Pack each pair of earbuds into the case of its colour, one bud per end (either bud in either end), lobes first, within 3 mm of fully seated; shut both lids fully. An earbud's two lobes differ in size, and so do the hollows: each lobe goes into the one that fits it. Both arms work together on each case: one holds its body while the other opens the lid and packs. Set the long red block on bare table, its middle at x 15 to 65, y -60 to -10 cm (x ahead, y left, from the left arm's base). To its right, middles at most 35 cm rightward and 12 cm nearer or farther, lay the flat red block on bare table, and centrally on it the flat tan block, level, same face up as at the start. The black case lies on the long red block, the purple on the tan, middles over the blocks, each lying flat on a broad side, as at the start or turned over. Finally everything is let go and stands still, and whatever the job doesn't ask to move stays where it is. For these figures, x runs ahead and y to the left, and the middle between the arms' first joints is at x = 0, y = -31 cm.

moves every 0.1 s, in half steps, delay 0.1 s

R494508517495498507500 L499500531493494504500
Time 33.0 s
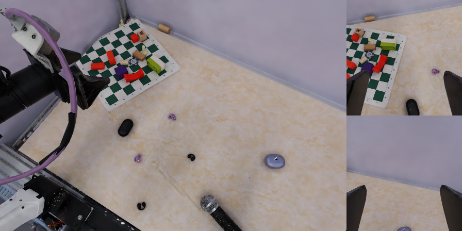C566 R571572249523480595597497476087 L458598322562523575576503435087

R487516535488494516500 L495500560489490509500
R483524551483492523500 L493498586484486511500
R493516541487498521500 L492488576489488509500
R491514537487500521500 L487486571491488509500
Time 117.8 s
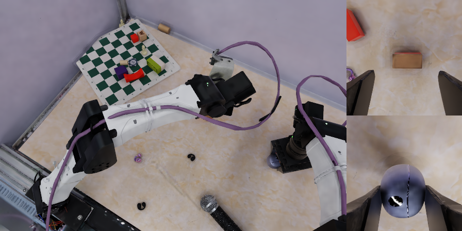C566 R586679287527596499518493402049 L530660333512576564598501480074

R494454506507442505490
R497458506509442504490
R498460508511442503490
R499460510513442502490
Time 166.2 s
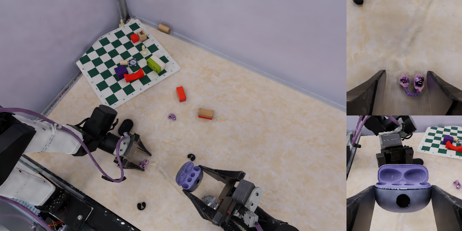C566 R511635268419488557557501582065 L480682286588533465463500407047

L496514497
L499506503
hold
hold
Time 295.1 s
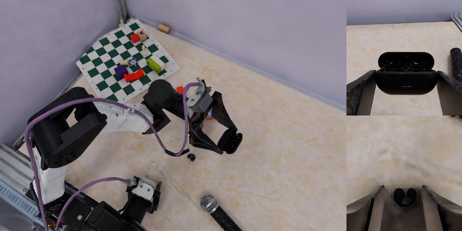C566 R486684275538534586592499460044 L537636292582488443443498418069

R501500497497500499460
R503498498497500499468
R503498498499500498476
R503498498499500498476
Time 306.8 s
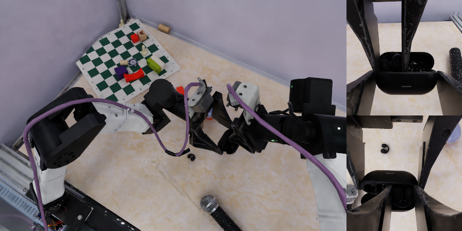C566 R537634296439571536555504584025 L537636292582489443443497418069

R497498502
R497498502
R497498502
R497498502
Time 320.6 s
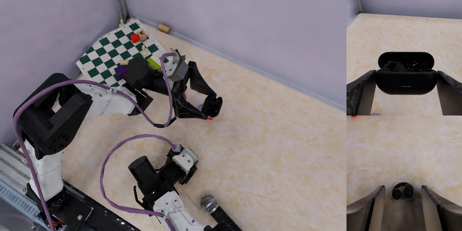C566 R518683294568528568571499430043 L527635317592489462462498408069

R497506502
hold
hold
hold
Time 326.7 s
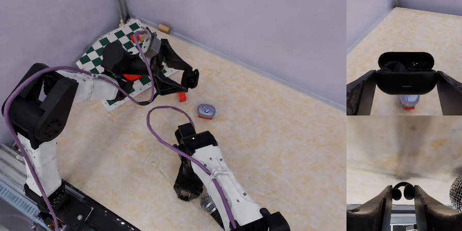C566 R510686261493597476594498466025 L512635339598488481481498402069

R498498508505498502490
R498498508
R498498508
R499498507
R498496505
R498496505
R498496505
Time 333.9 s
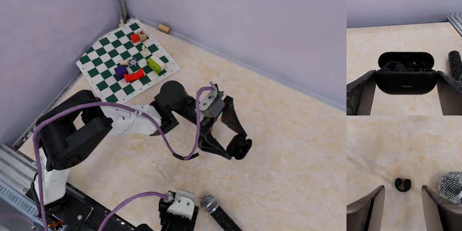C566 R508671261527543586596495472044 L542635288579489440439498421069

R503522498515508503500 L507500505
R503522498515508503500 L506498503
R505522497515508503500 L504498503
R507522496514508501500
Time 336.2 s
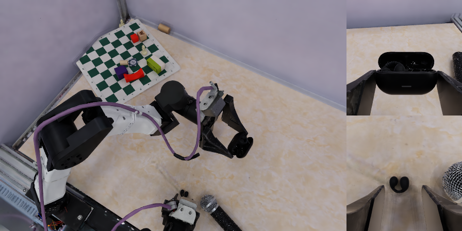C566 R510679262533535588594498466044 L543636289581489442441499419069

R495512528
R494512526
R492510523
R493510520
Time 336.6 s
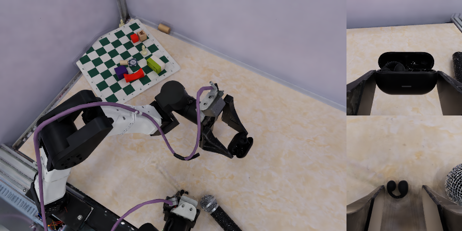C566 R511682264535534587593498464044 L543636289581489442441499419069

R492514518
R494512517
R493508516
R493504513
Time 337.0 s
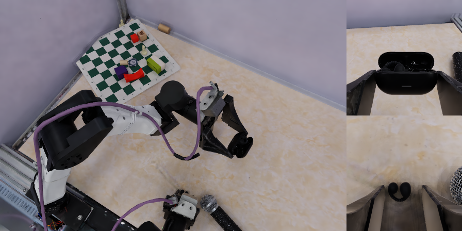C566 R511684265535533588593499463044 L543636289581489442441499419069

R494504510
R496504509
R496504509
R496504509
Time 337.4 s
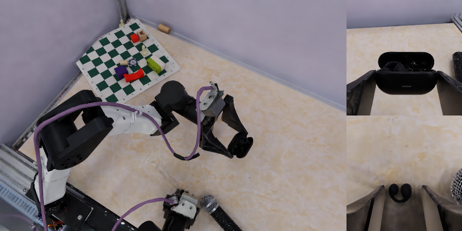C566 R511684265535533588593500463044 L543636289581489442441499419069

R494504506
R495504503
R496504500
R497504499
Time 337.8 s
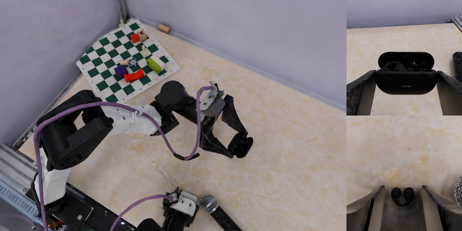C566 R511684266534534588593499464044 L543636289581489442441499419069

R499504498
R499504498
R501504497
R499504498
R501504497
R501504497
R501504497
R501504497
R501504497
R501504497
R501504497
R501504497
R501504497
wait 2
R501500497
R501498497
R501498497497500499460
R501498497497500499460
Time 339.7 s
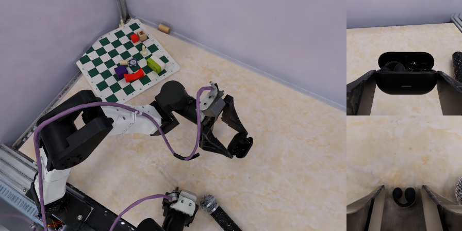C566 R510684267533534588593500464038 L543636289580489442441499419069

R505498497498502497469
R505498497498502497476
R505498497498502497476
R505498497498502497476
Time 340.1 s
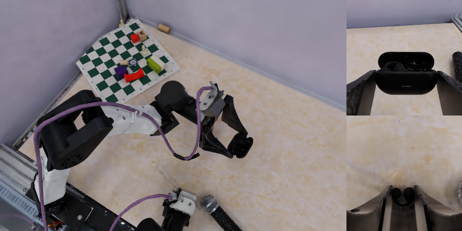C566 R510684267533535588594500465025 L543636289580489442441499419069

R505498497
R505498497
R505498497
R505498497
R505498497
R505498497
R505498497
R505498497
R505498497
R505498497
R505498497
R505498497
R505478497 L491486525500494500490
R503460498 L483474551500488500490
R503440498 L475460571500482500490
R503440501 L477460566500484500490
R500426516503502501490 L474456567500484500490
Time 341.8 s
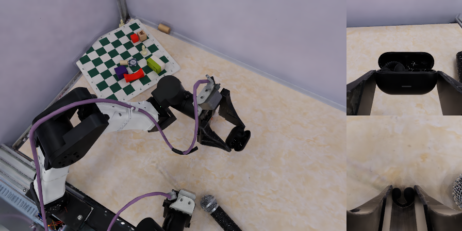C566 R511683265533538587594495466025 L541633295583489446445499416069

R500420525500500500490 L474458565498484501490
R501412531496498497490 L468456575499482503490
R504420528 L473460563498484501490
R509430532494494494490 L470452565500484500490
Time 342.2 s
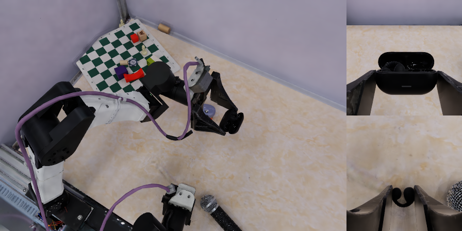C566 R510676268532541585594494468025 L537629305587489453452498412069

R512444534488490491490 L468448561502484499490
R515444544482486489490 L464444571500482500490
R509442541490490494490 L470450560502484499490
R508436539492486493490 L465446561502484499490
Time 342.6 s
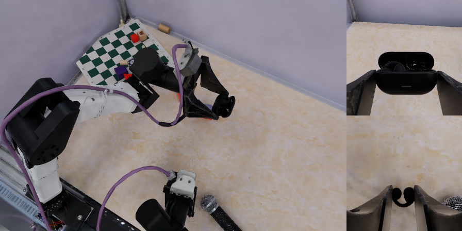C566 R512674272530549582595487473025 L531624314591490460460497409069

R510436538489482492490 L464444559503484498490
R516430546486480492490 L457436567503482498490
R514430542494486494490 L464440559504484495490
R515426540495482496490 L461436558504484495490
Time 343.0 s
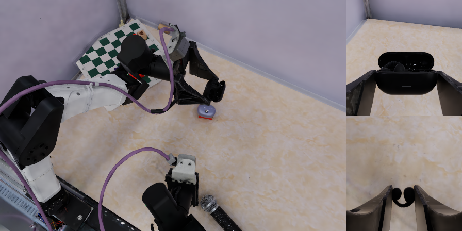C566 R514671277526557578596481482025 L525620322594490468468496405069

R517426534493478495490 L457436554505484497490
R523418542490476494490 L449432561503480498490
R520418539498482497490 L456438552505484497490
R520416537498478497490 L452434550505482497490
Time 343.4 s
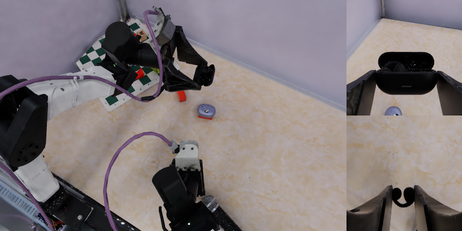C566 R516667281521564574597477493025 L518614330597490476476496403069

R524418530495474496490 L453438547505484497490
R531410535495472496490 L443436555503480498490
R528412535501480497490 L451442548505482497490
R526414527501476497490 L492468514505496497490
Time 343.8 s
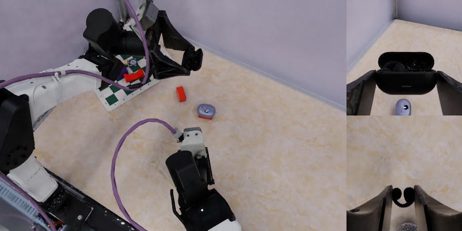C566 R520663285514570570597475506025 L510608337598490485484497401069

R527418519499472498490 L535494481503508498490
R535414522498470497490 L563516460503518498490
R533418523503478498490 L558518468503516498490
R530418517503474498490 L559530470502514499490
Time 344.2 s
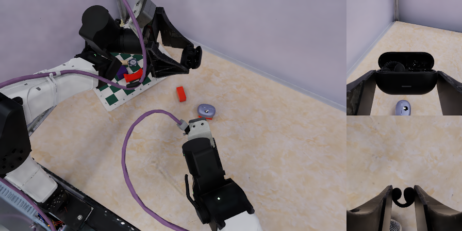C566 R525659287507576565595476518025 L512607333598490482482498402069

R527422512502472499490 L556540473502514499490
R536418512500468500490 L565546464502516499490
R533422514504476500490 L555542472503514498490
R533426509504474500490 L556546464502514499490
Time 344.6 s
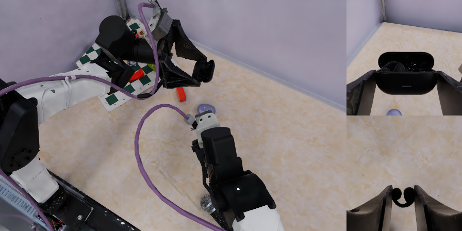C566 R530654288499580560593478530025 L520611327596490474473498404069

R529434502503470501490 L553546464503514496490
R535432501501466502490 L559552453503516496490
R531434506505474502490 L548550464502514499490
R529438502505472504490 L547554458498514501490
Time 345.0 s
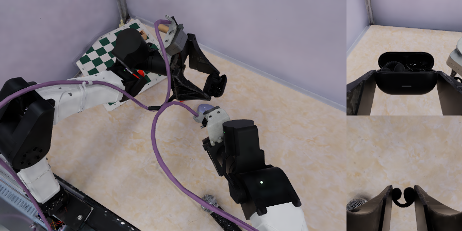C566 R535650287491583555589482542025 L527615319593489465465499406069

R525444495503468505490 L544554455498514501490
R533444493501464506490 L548560443500516500490
R529448498505472504490 L541560454498514501490
R524454494504470507490 L540566448497514502490
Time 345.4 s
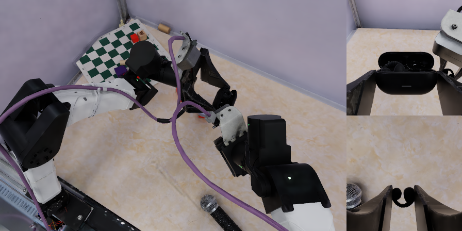C566 R540646286482585550584487553025 L533619311590489458458500409069

R519460489503468510490 L537564447497514502490
R524456486502464512490 L542568435497516502490
R524458494505472509490 L535560448497514504490
R517454490507470512490 L534562442496514505490
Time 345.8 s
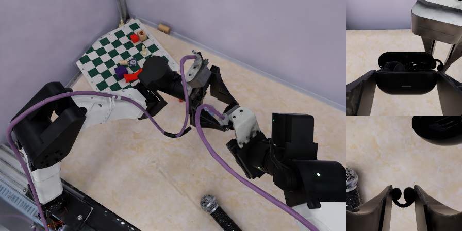C566 R545643283472585545578493562025 L538625302586488451450501413069

R513454486509468516490 L530562442497514504490
R518448483509466520490 L532568430497516504490
R518452488511474515490 L526564444497514504490
R513438486516470521490 L519552464497508504490
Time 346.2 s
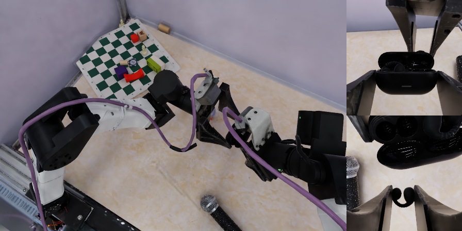C566 R549640281461583540571500570025 L541630292582488444443500417069

R506424483520466528490 L510538492
R486412499520468528490 L505530504
R473414513519476522490 L506530506
R450426517515480515490 L506530506
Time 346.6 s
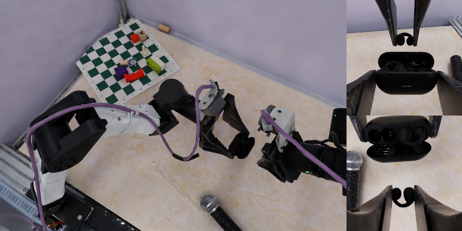C566 R553632281448576540564503577025 L543632288580488441441501420069

R445442512510484510490 L506530506
R451462511508490507490 L503522505
R460476511507494505490 L502510503
R466488510506496503490
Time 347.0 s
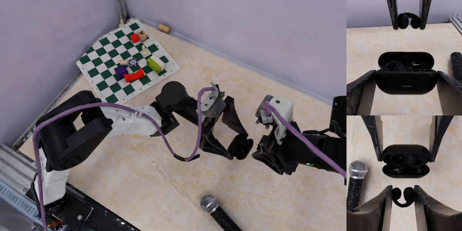C566 R547626283443572538559504581025 L543636288580489441441498420069

R471490514506498503490 L502494503
R475494516508500502490 L502496503
R476496518508500502490 L502496503
R476498518507500501490 L502494503
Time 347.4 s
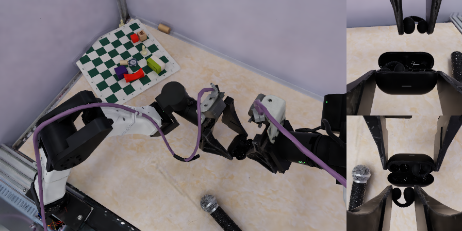C566 R544627284442572538558504581025 L543636288580489441441498419069

R479494516507500501490 L501496502
R485492515507500501490 L501496502
R491492512507500501490 L502496503
R493492508507500501490 L501496502
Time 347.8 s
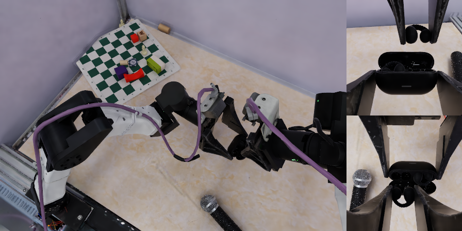C566 R542627285441571537558505582025 L543636288580489441441498419069

R493490508507500501490 L501496502
R492490507506500499490 L501496502
R492488507509500500490 L501496502
R494488506506500499490 L501496502
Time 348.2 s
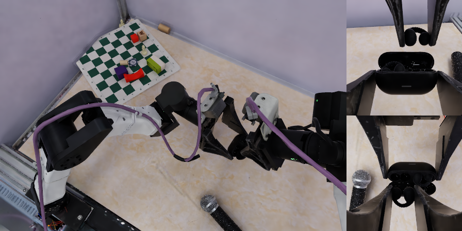C566 R541628286441571538558505581025 L543636288580489442441498419069

R495488503506500499490 L501496502
R498484501506500499490
R500484500
R501486497
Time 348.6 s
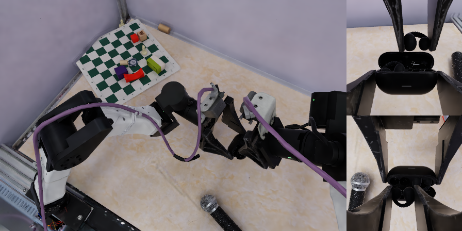C566 R541628287441571538558504582025 L543636288580489442441498419069

R501486497
R501488497
R501492497
hold
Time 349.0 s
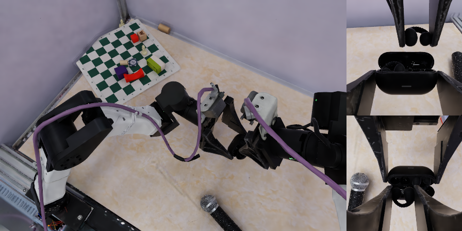C566 R541627286441570540558502582025 L543636288580489442441498419069

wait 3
R497512499
R495520498
R494526497
R492528498
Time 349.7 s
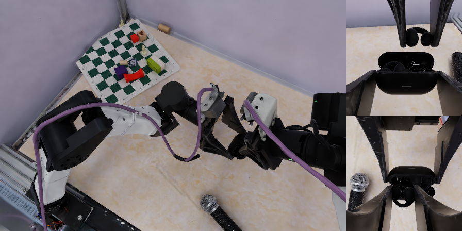C566 R540627286441570540557502582025 L543636288580489442441498419069

R493524504
R494522506
R495522507
R495524507
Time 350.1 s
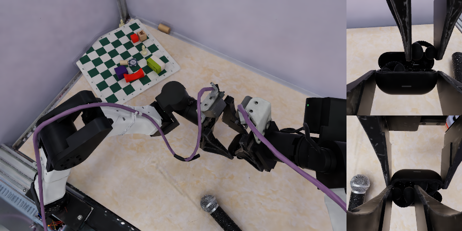C566 R539630286440570539557503582025 L543636288580489442441499419069

R498520505
R499514503
R501510502
R503508501
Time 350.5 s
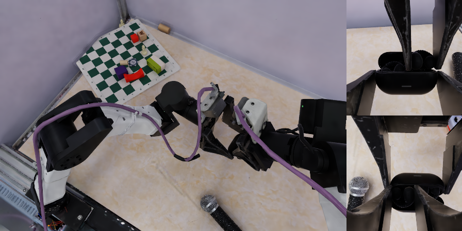C566 R538632287440570539557503582025 L543636288580489442441499419069

R502508499
R502510499
R502508499
R502506499
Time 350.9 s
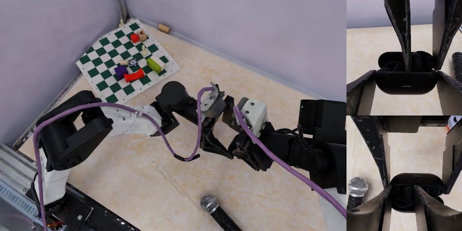C566 R538633287440570540557502582025 L543636288580489442441499419069

hold
hold
hold
hold
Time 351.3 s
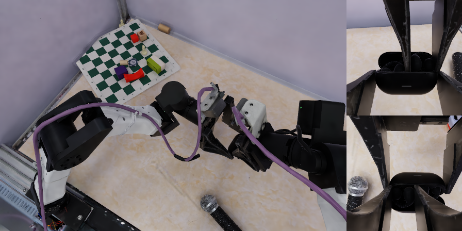C566 R538633286441570540558502582025 L543636288580489442441499419069

R500498500500500500514
R500498500500500500506
R500498500500500500505
hold
hold
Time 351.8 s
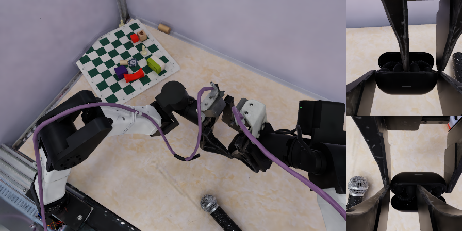C566 R538633286441570540558502582031 L544636289581489442442499419069

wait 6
R505488497
R510478494
R516462489
R521452484
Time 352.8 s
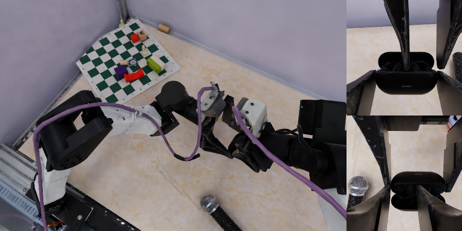C566 R538632286441570540558502582031 L544636289581489442442499419069

R519466485
R517486486
R509504488494498501500
R504508491494496501500
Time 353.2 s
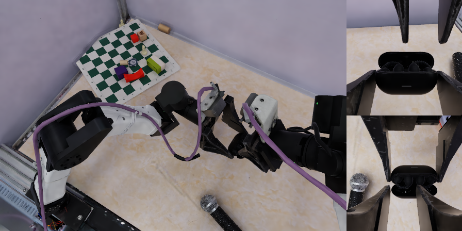C566 R540626285442570541558500581031 L544636289581489442442499419069

R504506495
R506506499
R505506502
R504510503
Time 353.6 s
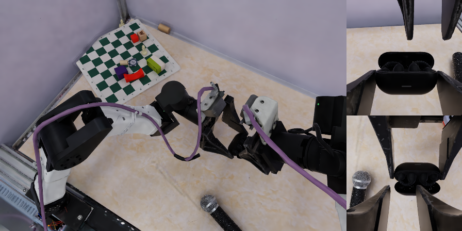C566 R541625284442571540557501582031 L544636289581489442442499419069

R499510503
R497508502
R497504502
hold
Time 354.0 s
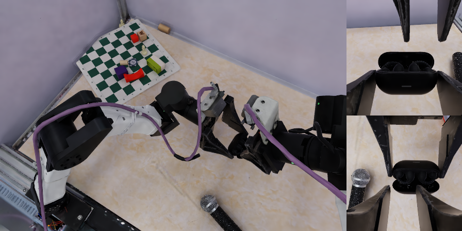C566 R541626284442571539557502582031 L544636289581489442441499419069

hold
hold
hold
hold
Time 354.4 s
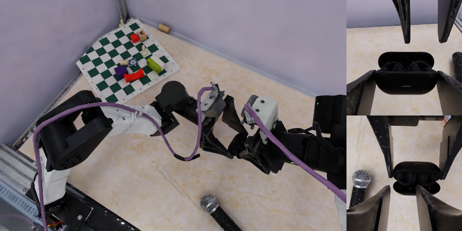C566 R541626284441571539557502582031 L543636289581489442441499419069

R518504499510502513469
R536508498519502526469
R548516496526502534480
R547508494533500534500
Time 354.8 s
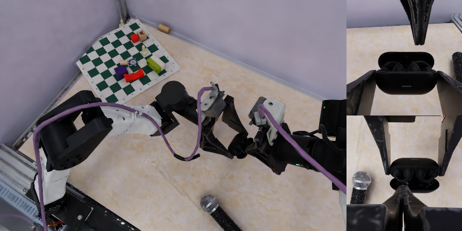C566 R545630284437566540559507581000 L543636289581489442441499419069

R530498492534494524500
R516496489528492514500
R511502487522492506500
R509512483516492500500
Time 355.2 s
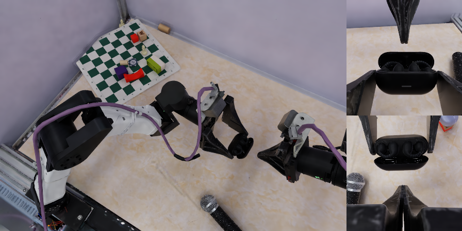C566 R552634283430554547560507580000 L543636289581489442441499419069

R500514488513494499500
R492512493511496499500
R484510500509496500500
R479508503508498498500
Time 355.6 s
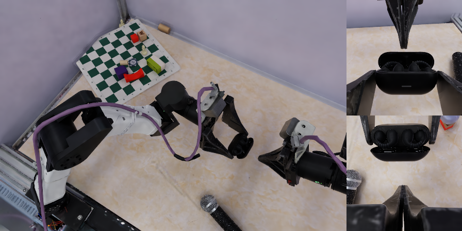C566 R554638282429552547558506581000 L543636289581489442441499419069

R477504504508498498500
R474506503506498499500
R472500504
R474496503
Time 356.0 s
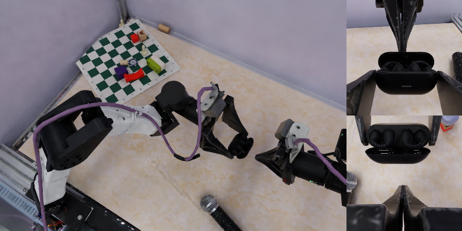C566 R553640283429552548558504582000 L543636289581489442441499419069

R474492503
R476490502
R474486503
R473482501
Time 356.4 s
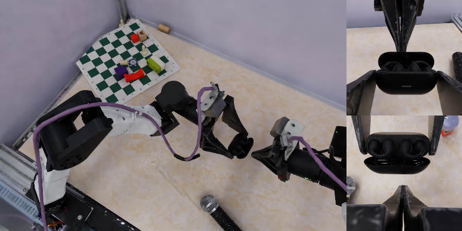C566 R550640285428551548557503582000 L543636289581489442441499419069

R476476502
R479470503
R482466505
R482462508504502495500
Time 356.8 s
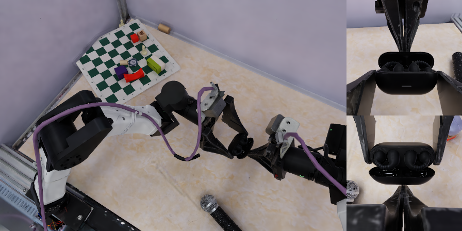C566 R548639285427550547557505582000 L543636289581489442441499419069

R486468503503502496500
R487474501
R487480498
R489484497
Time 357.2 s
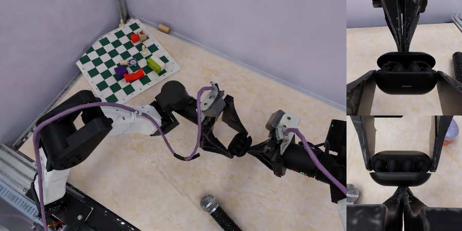C566 R547637287428550548557504582000 L543636289581489442442499419069

R491484496
R491486496
R494486497502502495500
R498486497503502494500
